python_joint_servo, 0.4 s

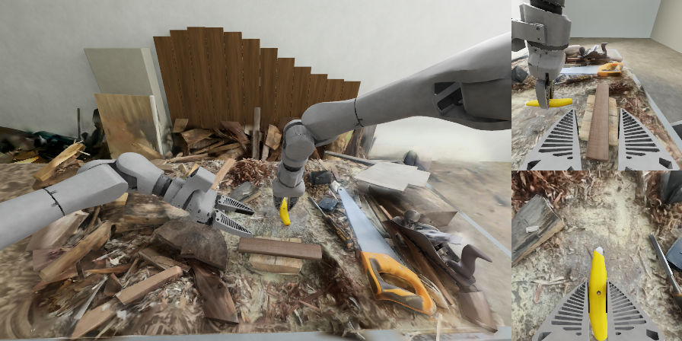R joints 34 -24 -128 -85 163 -22 -47, 454 -79 64, 27 1 -96, 1 -100 -1, 30. L joints 38 65 44 -103 -40 11 -64, 301 46 150, -3 -86 -51, -100 3 0, 73. Base. Camera -114 23 605, 83 0 -55, 0 -100 0
right.servo_j([0.589, -0.410, -2.230, -1.479, 2.839, -0.387, -0.821])
right.gripper.move(0.030)
left.servo_j([0.664, 1.129, 0.765, -1.805, -0.693, 0.190, -1.110])
left.gripper.move(0.073)
base.move(0.000, 0.000, 0.000)

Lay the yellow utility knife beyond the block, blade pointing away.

right.servo_j([0.442, -0.203, -2.121, -1.154, 2.875, -0.433, -0.900])
right.gripper.move(0.000)
left.servo_j([0.779, 1.335, 0.668, -1.780, -0.862, 0.062, -1.108])
left.gripper.move(0.074)
